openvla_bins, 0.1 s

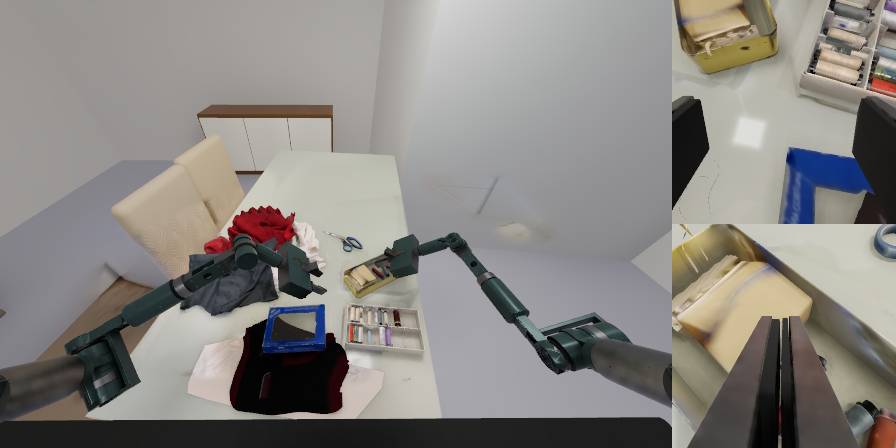R 166 155 884, -71 37 60, 28 -63 72, 0. L -52 187 733, 63 49 60, 22 64 -74, 59. Base. Camera 780, 0 -76 -66

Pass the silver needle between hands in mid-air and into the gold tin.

128 127 128 128 127 128 0 128 128 128 128 128 128 191 128 128 128
